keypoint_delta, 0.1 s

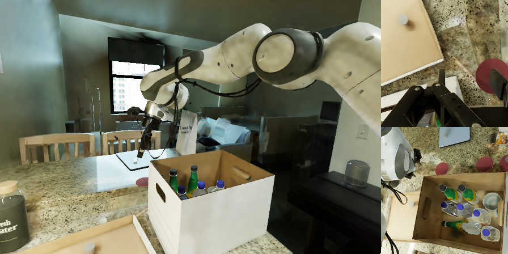R -198 263 728, -32 94 -12, -21 6 98, 59. Camera 549, 1 19 98, 100 -4 0

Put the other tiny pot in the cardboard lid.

R550472540499506520525503514
